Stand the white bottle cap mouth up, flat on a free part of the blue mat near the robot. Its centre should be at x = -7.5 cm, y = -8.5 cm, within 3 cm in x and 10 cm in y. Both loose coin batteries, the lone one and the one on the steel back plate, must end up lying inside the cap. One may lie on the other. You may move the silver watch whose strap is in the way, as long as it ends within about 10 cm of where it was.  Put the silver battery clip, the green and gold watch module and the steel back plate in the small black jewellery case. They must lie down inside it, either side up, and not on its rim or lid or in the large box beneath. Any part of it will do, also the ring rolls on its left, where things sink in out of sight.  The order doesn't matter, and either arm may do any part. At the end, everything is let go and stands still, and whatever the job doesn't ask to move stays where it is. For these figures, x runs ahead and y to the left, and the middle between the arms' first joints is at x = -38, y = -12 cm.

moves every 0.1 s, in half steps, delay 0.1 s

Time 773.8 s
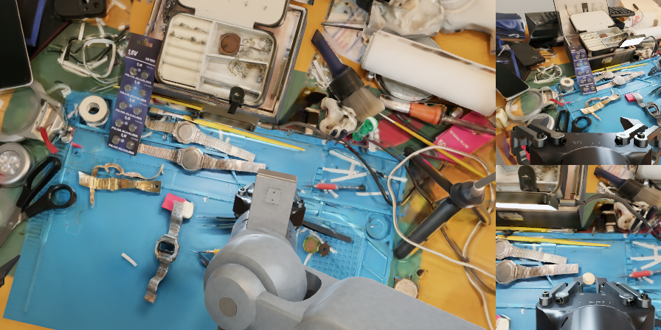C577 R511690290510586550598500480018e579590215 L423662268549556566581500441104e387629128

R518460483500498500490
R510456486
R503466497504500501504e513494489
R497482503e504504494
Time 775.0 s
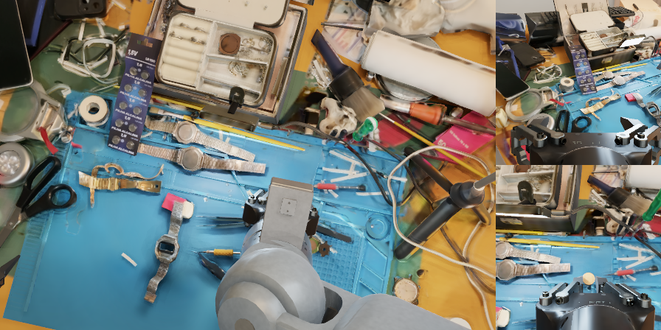C577 R514683286510586550598500480018e584587212 L423662268549556566581500441104e387629128

R501498502500500500490
hold
R500500500500500500504
R495496487500492500500
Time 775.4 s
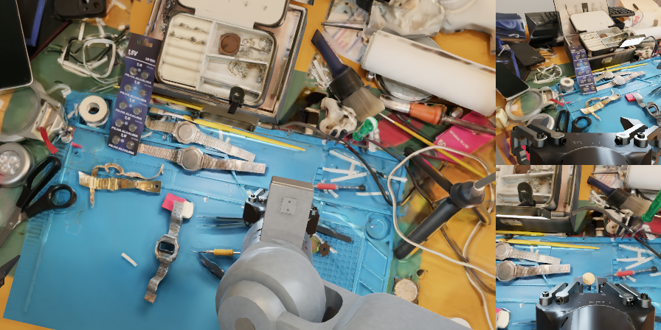C577 R514683287510586550598500480018e584587212 L423662268549556566581500441104e387629128

R489492474500486500490
R485488455500476500490
R476486441500468500504
R474488431500466500500
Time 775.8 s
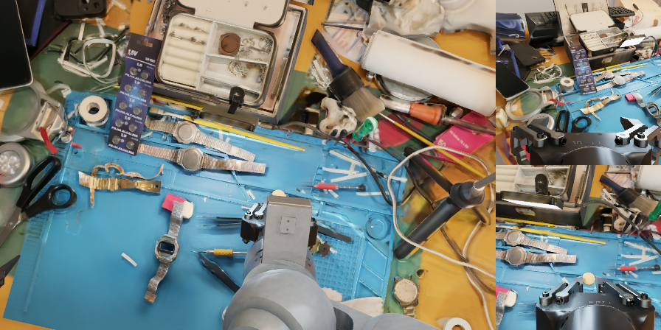C577 R511680279502586551600500496018e588585208 L423662268549556566581500441104e387629128

R471490427498464501490e533498459
R483496451498478501490e521506470
R479500452498480501504
R473500439500472500500
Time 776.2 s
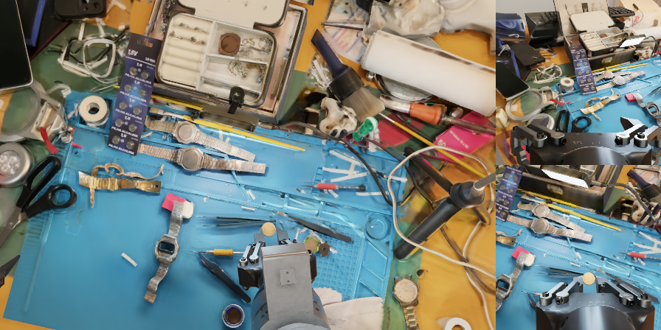C577 R506679268492586551599500516018e594583201 L423662268549556566581500441104e387629128

R481502443500478500490
R481504443498480501490e516510473
R474506437498476501504e517514469
R475512432498478501500
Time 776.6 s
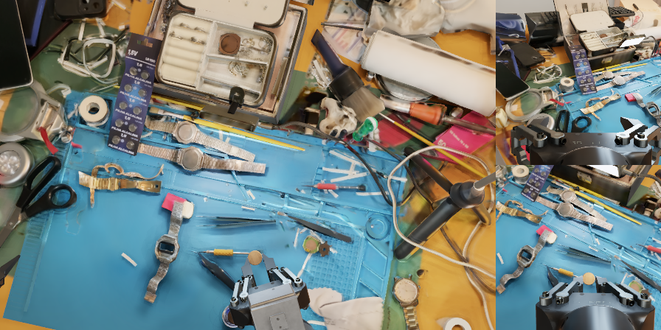C577 R503679259485586549595499530018e596583197 L423662268549556566581500441104e387629128

R476512436498478501490
R478514442498480501490
R483512451498484501504
R485512456498486501500
